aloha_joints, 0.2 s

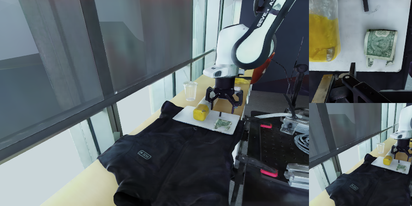R joints -15 16 4 -144 -4 161 -97, 455 -78 104, 0 -1 -100, -100 0 0, 85. Camera 341 578 444, 54 -73 -41, -82 -56 -9
[-0.255, 0.274, 0.077, -2.522, -0.069, 2.808, -1.690, 0.95]

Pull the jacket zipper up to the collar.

[-0.184, 0.310, 0.100, -2.450, -0.069, 2.769, -1.613, 0.95]
